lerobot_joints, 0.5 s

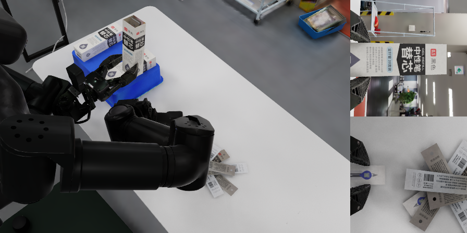R joints -75 -33 117 -120 -155 -57 -69, 346 -123 12, 13 -16 -98, -75 -66 0, 33. L joints -19 42 -71 -107 21 -20 70, 465 111 195, 99 3 10, 3 -100 2, 55. Camera -43 -610 1064, 42 43 -80, 72 -69 1
{"right_j1.pos": -75.0, "right_j2.pos": -33.1, "right_j3.pos": 116.7, "right_j4.pos": -120.4, "right_j5.pos": -154.8, "right_j6.pos": -57.2, "right_j7.pos": -68.7, "right_grip.pos": 35, "left_j1.pos": -19.4, "left_j2.pos": 42.1, "left_j3.pos": -71.2, "left_j4.pos": -107.2, "left_j5.pos": 21.1, "left_j6.pos": -19.7, "left_j7.pos": 69.5, "left_grip.pos": 58}

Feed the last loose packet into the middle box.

{"right_j1.pos": -86.0, "right_j2.pos": -31.2, "right_j3.pos": 125.2, "right_j4.pos": -131.4, "right_j5.pos": -143.8, "right_j6.pos": -65.6, "right_j7.pos": -76.1, "right_grip.pos": 30, "left_j1.pos": -19.4, "left_j2.pos": 42.1, "left_j3.pos": -71.2, "left_j4.pos": -107.2, "left_j5.pos": 21.1, "left_j6.pos": -19.7, "left_j7.pos": 69.5, "left_grip.pos": 51}
